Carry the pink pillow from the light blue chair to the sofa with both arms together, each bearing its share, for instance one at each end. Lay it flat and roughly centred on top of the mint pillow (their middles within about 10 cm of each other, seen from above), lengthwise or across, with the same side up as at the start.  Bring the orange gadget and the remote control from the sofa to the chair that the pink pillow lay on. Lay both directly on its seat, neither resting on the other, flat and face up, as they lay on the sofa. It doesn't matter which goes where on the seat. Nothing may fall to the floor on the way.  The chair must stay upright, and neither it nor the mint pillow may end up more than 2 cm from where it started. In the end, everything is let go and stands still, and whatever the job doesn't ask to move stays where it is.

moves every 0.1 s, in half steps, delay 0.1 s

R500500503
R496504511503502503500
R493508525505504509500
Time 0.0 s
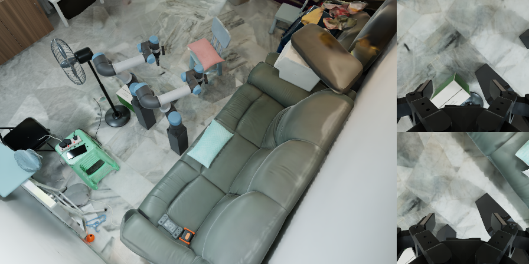C563 R495999610495600498516499401085 L399999691498600501515501401085

R490512543509506516500
R483518563514510525500
R478522582516514534500
R471524601520518541500
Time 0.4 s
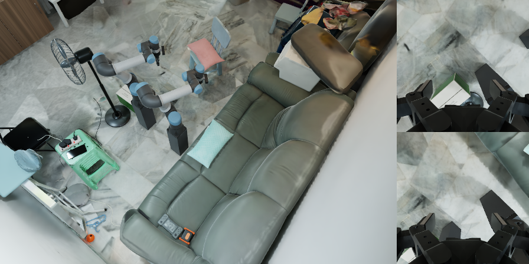C563 R494999615490599501514503401085 L399999691498600501515501401085

R466526619521522548500
R460524635521526555500
R457524649522532563500
R456520663520536570500
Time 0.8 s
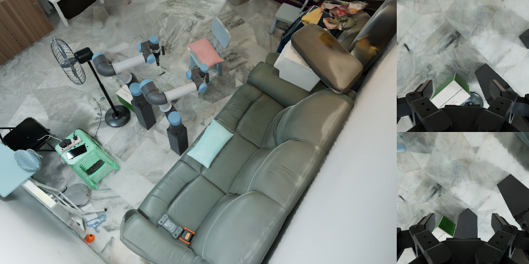C563 R490999628472595512504513401085 L399999691498600501515501401085

R456518673519540577500
R458514684517544583500
R465512692513548589500
R473510701510552594500
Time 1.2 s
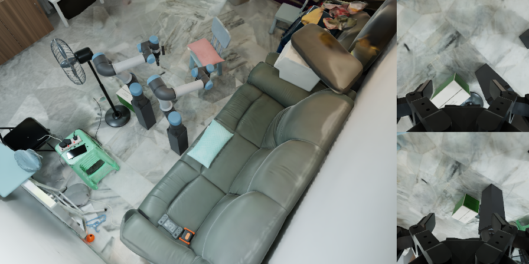C563 R485999648448581526483520403085 L399999691498600501515501401085

R482512706504554600500
R495514711500558603500
R507522713495560607500
R521532714491562609500
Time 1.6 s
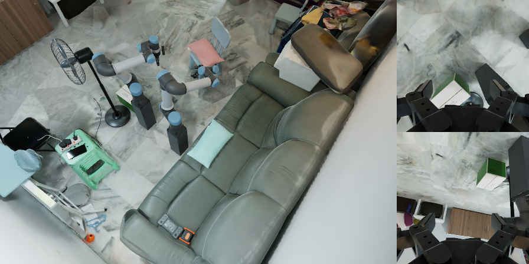C563 R482999673428555542456511411085 L399999691498600501515501401085

R537544714486562610500
R550562711482562611500
R564580706479562611500
R575602697476562610500
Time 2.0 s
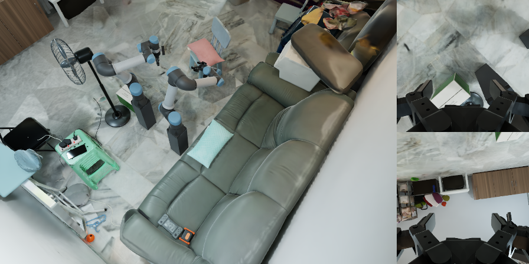C563 R487999702424519562435478428085 L399999691498600501515501401085

R586624688474562610500
R592646674471562607500
R596668660470562606500
R596688642469560601500
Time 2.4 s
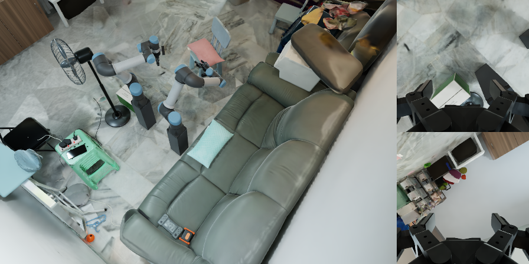C563 R495999722437498578436446446085 L399999691498600501515501401085

R594706625469560596500
R590720604469558590500
R585728586470556584500
R576732567472554577500
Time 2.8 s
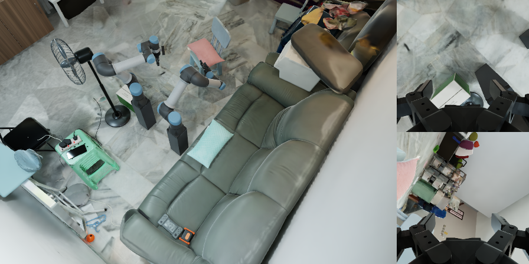C563 R507999738462487591453417469085 L399999691498600501515501401085

R566730549472550572500
R557724533474548565500
R548712519476544558500
R539694509478540551500
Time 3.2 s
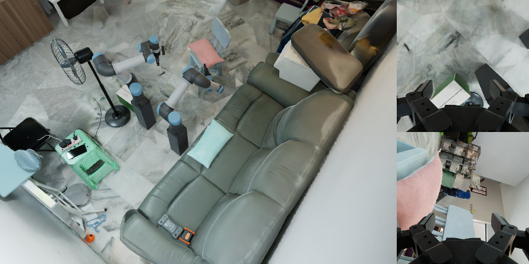C563 R516999745486490598476404487085 L399999691498600501515501401085

R531674499481534543500
R524648495486530536500
R516620491488524529500
R509590492491516521500
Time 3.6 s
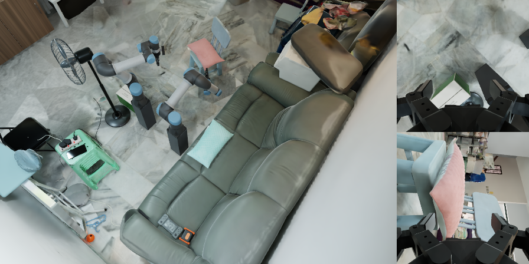C563 R520999746502496600493400496085 L399999691498600501515501401085

R505560493493510514500
R502538496495506507500
R500522497497504505500
R497514497
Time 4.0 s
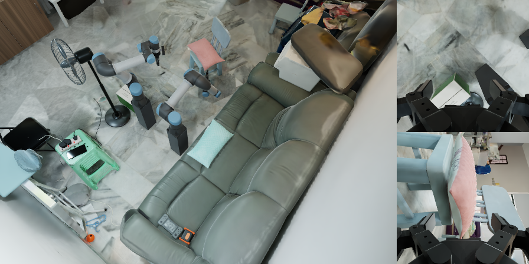C563 R522999745507499600499400499085 L399999691498600501515501401085

R497510497
R497508497
R497508497
R497508497
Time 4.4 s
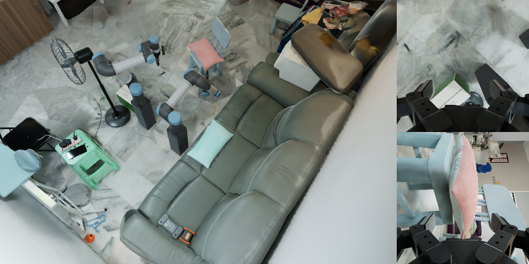C563 R522999745508500600500400500085 L399999691498600501515501401085

R496506498
R497504500
hold
hold
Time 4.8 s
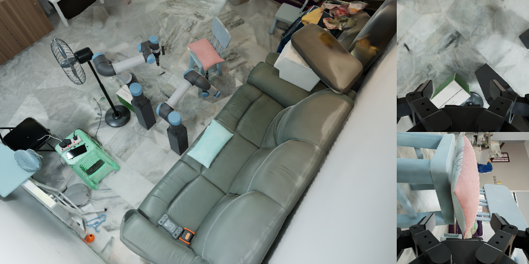C563 R521999745509500600501400500085 L399999691498600501515501401085

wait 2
L498500504
L495502515504500505500
L488502532509502511500
L480504554514504517500
L472502577519506526500
L461500602526508533500
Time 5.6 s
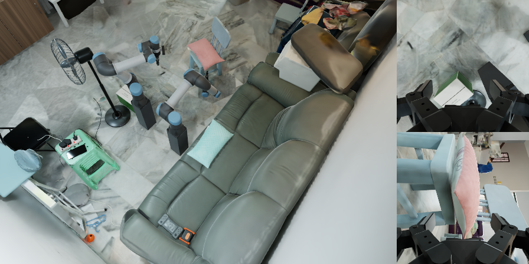C563 R521999745508500600501400500085 L398999695495600504515505401085

L454496624531510542500
L445490645533512551500
L439484661537516558500
L432474675538518565500
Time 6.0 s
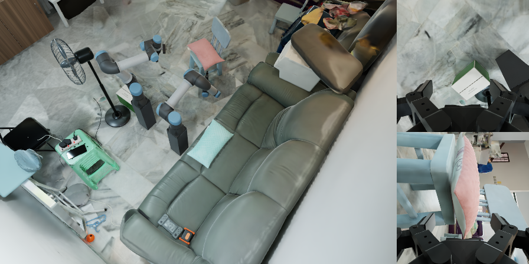C563 R521999745508500600501400500085 L393999708479596516509518402085

L430464688539522572500
L429452696538524578500
L433442704535528583500
L438432707533530588500
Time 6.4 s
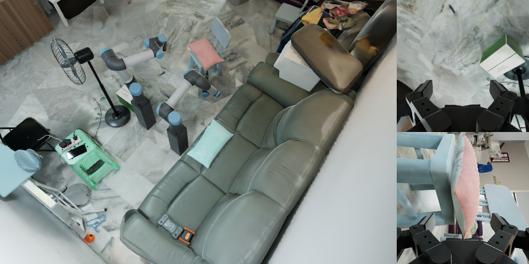C563 R521999745508500600501400500085 L385999730455583534493534406085

L448424709530532593500
L460418711527534596500
L475416709524534598500
L491418706521536601500
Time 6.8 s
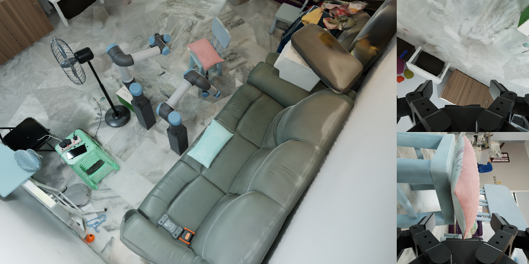C563 R521999745508500600500400500085 L377994758432552552464538415085

L505422702518536601500
L521430696514536599500
L536440688511536596500
L548452681509536593500
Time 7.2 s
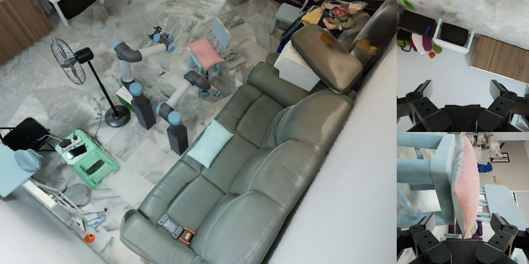C563 R521999745508500600500400500085 L377986779426521564441526424085

L557466670506534590500
L565480658505534585500
L569492644503532580500
L569502628502530572500
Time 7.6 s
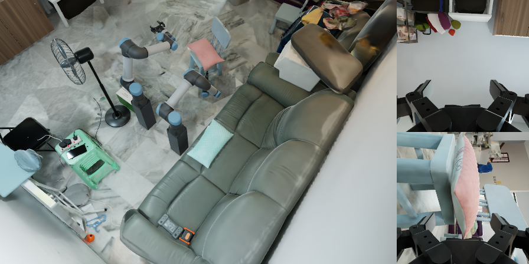C563 R521999745508500600500400500085 L385981802436490576424500435085

L566512613501526565500
L561516598499522557500
L552520582499520548500
L542518564500516537500
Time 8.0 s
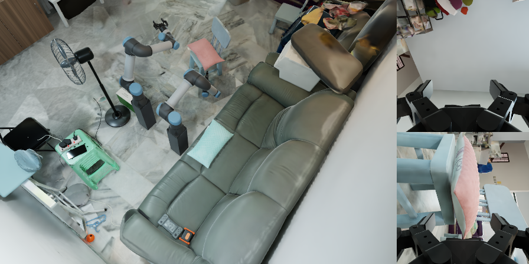C563 R521999745508500600500400500085 L392982813448476582420481443085

L531516548499512527500
L519510531499506517500
L510506518501504510500
L505504509
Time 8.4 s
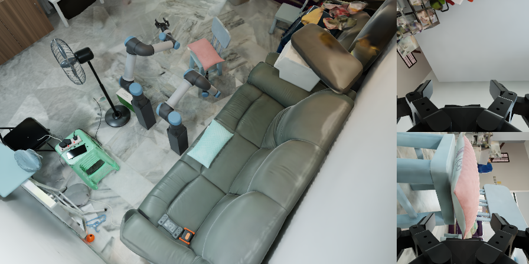C563 R521999745508500600500400500085 L396984820456470584420471448085

L502502506
L501500504
hold
hold
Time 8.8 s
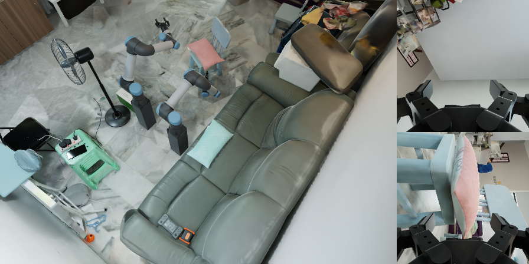C563 R521999745508500600500400500085 L397984820457469585420470448085

hold
L500500503498500501500
L508504509500502506500
L518512521499506514500
L531522536500510524500
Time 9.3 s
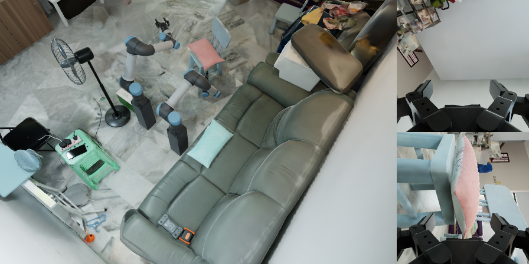C563 R521999745508500600500400500085 L397984821457468585420469448085

L546534550499516535500
L561550564498520544500
L575566575498526552500
L588588583497530561500
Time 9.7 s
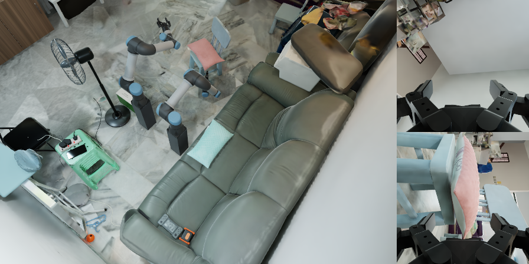C563 R521999745508500600500400500085 L402988827467464587422459453085

L599610587496536569500
L606634586497540574500
L610660582496544578500
L612686572496548578500
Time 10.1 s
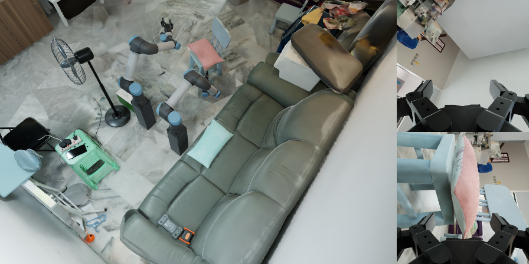C563 R521999745508500600500400500085 L413999837490458590430438464085

L610710561494552579500
L606732543494554579500
L579686527496542559500
L571698512496544556500
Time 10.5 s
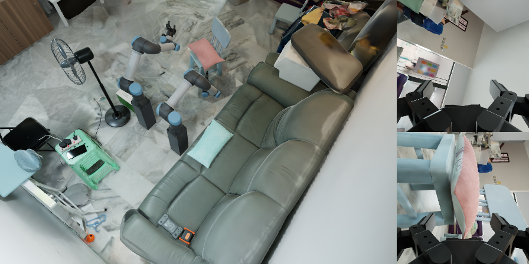C563 R521999745508500600500400500085 L426999845522462590448417478085

L564712498496548556500
L562736483496554556500
L555756466494558558500
L539702466495546544500
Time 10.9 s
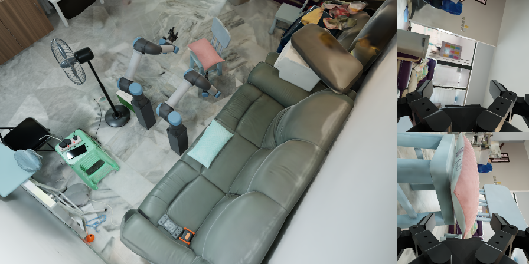C563 R521999745508500600500400500085 L436999846551474582469406489085

L530704453496546541500
L521702442496546538500
L515708429496550535500
L509710418495550534500
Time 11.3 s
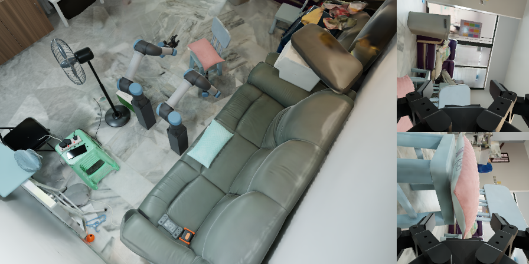C563 R521999745508500600500400500085 L439999841567484572482402494085

L501698412496550530500
L496676413495544525500
L492650420496538520500
L491620431496532514500
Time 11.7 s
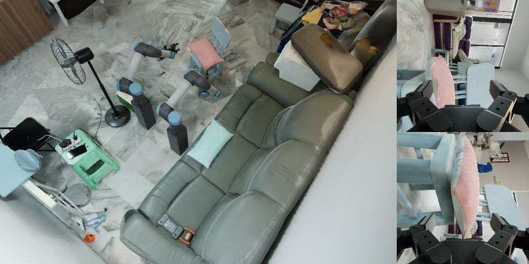C563 R521999745508500600500400500085 L440999831582494557494400498085

L492586448498522510500
L494554466498514507500
L496532480498508504500
L499516490
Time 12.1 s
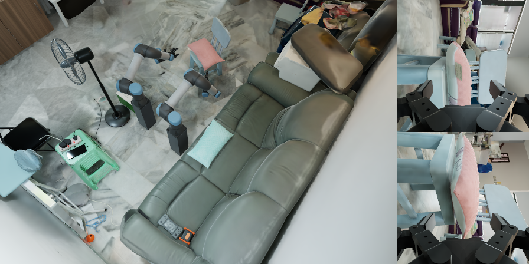C563 R521999745508500600500400500085 L439999824588499548499400500085

L500508494
L500504497
hold
hold
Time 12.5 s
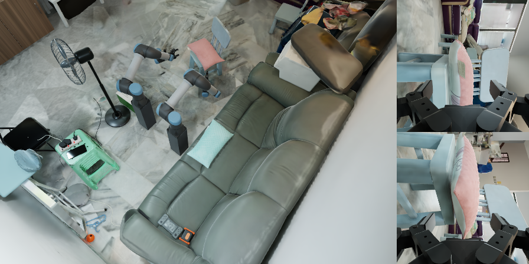C563 R521999745508500600500400500085 L439999823588500547500400500085

hold
R501500507500498500500
R504504529500494500500
R507506560500490500500
R507512594500484500500
R504514621500480500500
R499512636500476500500
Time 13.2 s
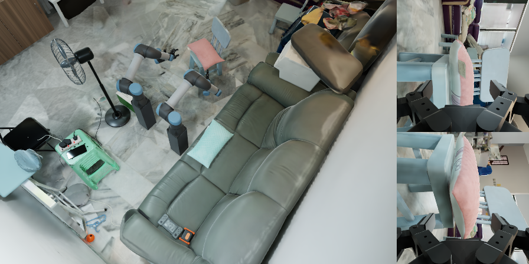C563 R522999751505500600500400500085 L439999823588500547500400500085

R490508638500476500500
R483504631500476500500
R478502612500478500500
R480502584498482501500
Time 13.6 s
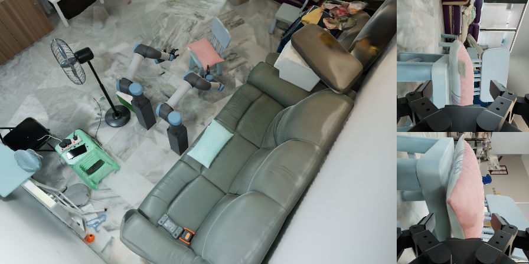C563 R522999767496499600500400499085 L439999823588500547500400500085

R482504553498488501500
R486506530498492501500
R489508515
R492508507
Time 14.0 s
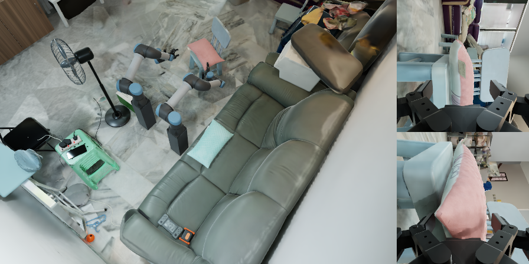C563 R521999775490500599500400500085 L439999823588500547500400500085

R494508502
R494510500
R494508500
R497508500
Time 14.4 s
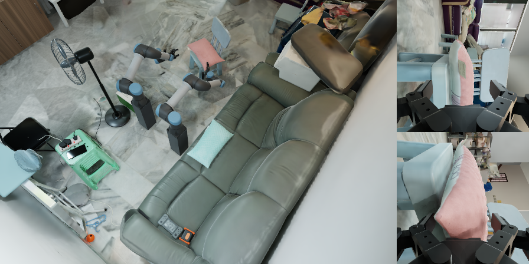C563 R520999776489500599500400500085 L439999823588500547500400500085

R497504500
hold
hold
hold
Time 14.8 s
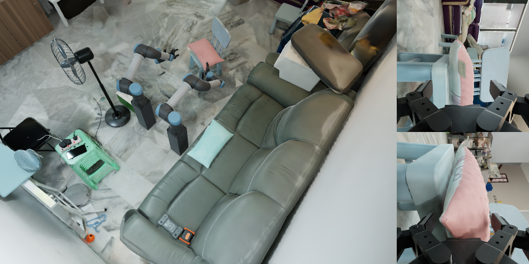C563 R520999776489500599500400500085 L439999823588500547500400500085

R502498499500502500460
R502498499500502500460
R503498500500500500460
R501496502
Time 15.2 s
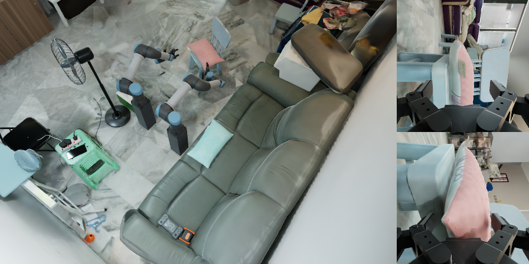C563 R520999776489500599501400500079 L439999823588500547500400500085

R503494503502500499460
R501494502502500499460
R501496502502500499460
R501496502502500499460
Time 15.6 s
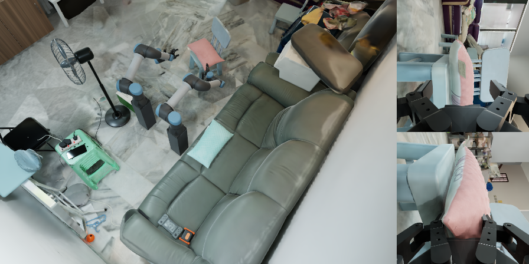C563 R520999776489500599500400500041 L439999823588500547500400500085

R501498502500500500463
R500500500500500500467
R500500500500500500469
R500500500500500500469
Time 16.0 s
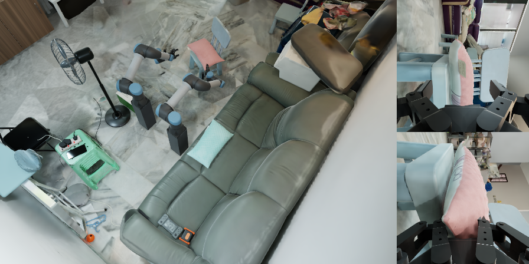C563 R520999776489500599500400500031 L439999823588500547500400500085

R500500500500500500469
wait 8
R499496498508500501490
R497492497518498503490
R495492491518494503490
R492494488515490503490
R490500485508490501490
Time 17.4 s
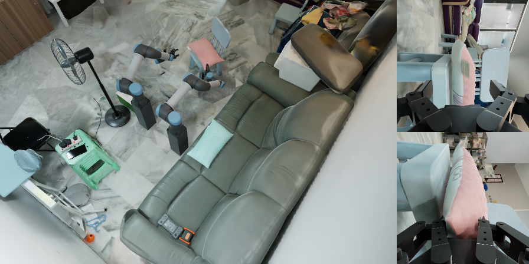C563 R520999776488494599501400494030 L439999823588500547500400500085

R490504485504488502490
R490506485501488502490
R491506484500488500490
R493506485500490500490
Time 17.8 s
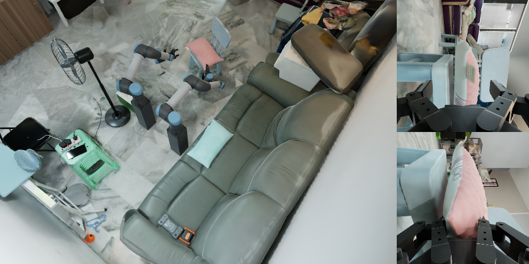C563 R518999775484491598502400492030 L439999823588500547500400500085

R494508487500492500490
R495506488500492500490
R495506488500492500490
R494504490500492500490
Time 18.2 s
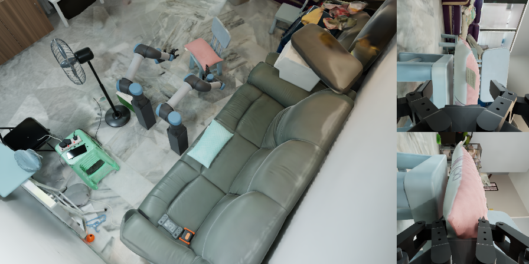C563 R518999773480491598502400492030 L439999823588500547500400500085

R494504490500494500490
R495506491
R496504493500496500490
R498504491500494500490
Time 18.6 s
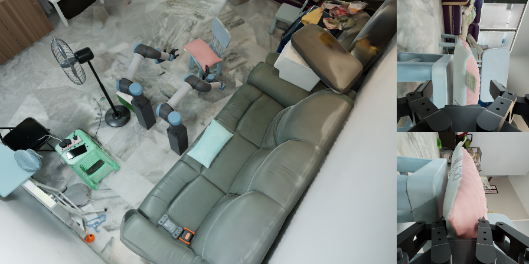C563 R517999772477492597502400492030 L439999823588500547500400500085

R498502491
R498502491500494500490
R498502491500494500490
R496502493
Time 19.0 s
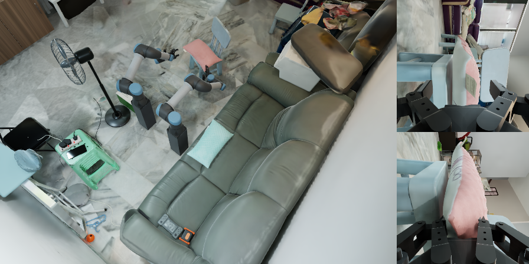C563 R516999771475492596502400492030 L439999823588500547500400500085

R498504494492496497490
R499506496482496494490
R500506497482498494490
R500502497485498495490
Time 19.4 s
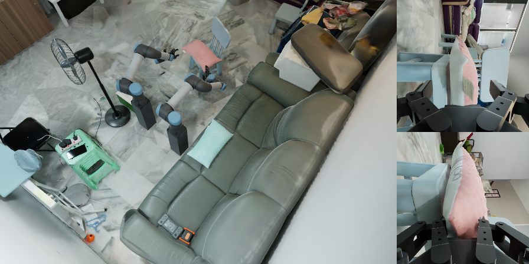C563 R516999771473495596502400495030 L439999823588500547500400500085

R500504497490498498490
R500504497
R500504497
R500504497
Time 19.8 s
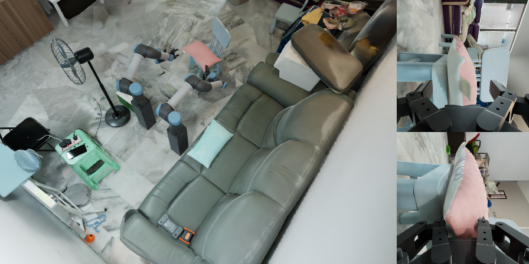C563 R516999771472500596500400500030 L439999823588500547500400500085

R500504497
R500504497
R499504498
R499504498
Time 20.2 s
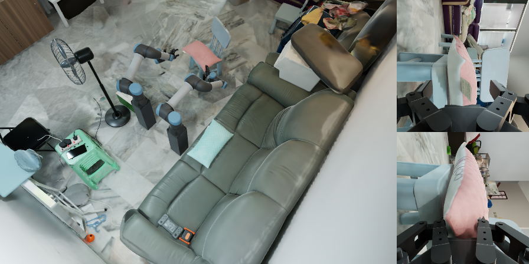C563 R516999771472500596500400500029 L439999823588500547500400500085

R499504498
R499504498
R499504498 L509502508
R499504498 L538502528
L571502552
L608502570
L632500579
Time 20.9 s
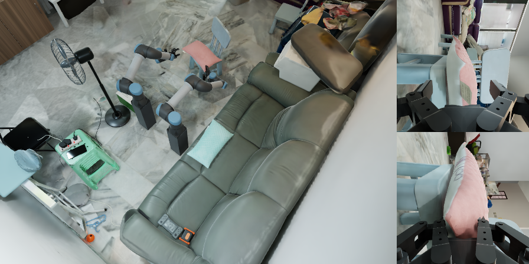C563 R516999771472500596500400500029 L442999827588500547500400500085

L635498574
L615496557
L581498536
L550500518
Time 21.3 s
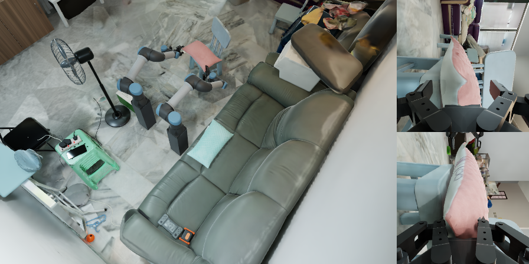C563 R516999771472500596500400500029 L458999836588500547500400500085

L528504508
L514506501
L507506499
L504506499
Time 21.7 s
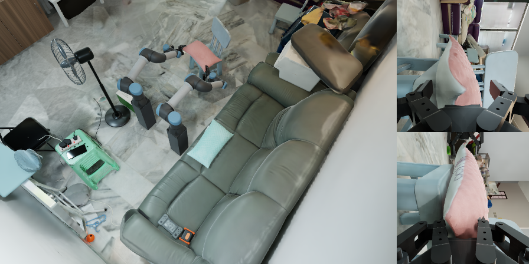C563 R516999771472500596500400500029 L461999837588500547500400500085

L504506499
L502504499
hold
hold
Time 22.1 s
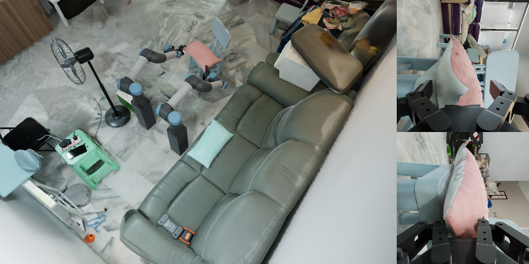C563 R516999771472500596500400500029 L462999837588500547500400500085

hold
L500500500500498500460
L500500500500498500460
L500500500500498500460
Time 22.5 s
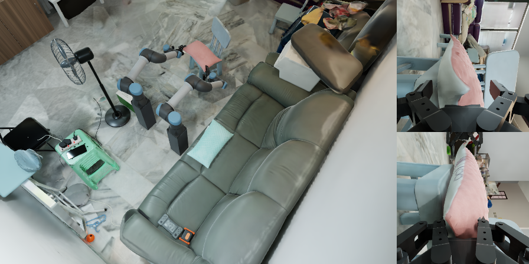C563 R516999771472500596500400500029 L462999837588500547500400500085

hold
L498494501500500500460
L500492503502500499460
L500492503502500499460
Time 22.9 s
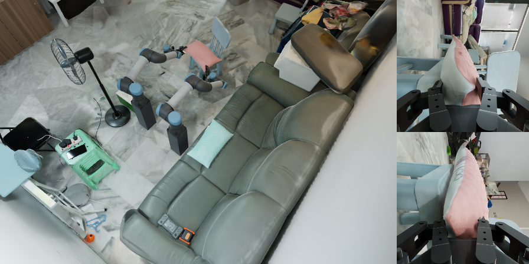C563 R516999771472500596500400500029 L462999837588501548500400501045

L500492503502500499460
L500492503502500499464
L501492502500500500469
L501494502500500500469
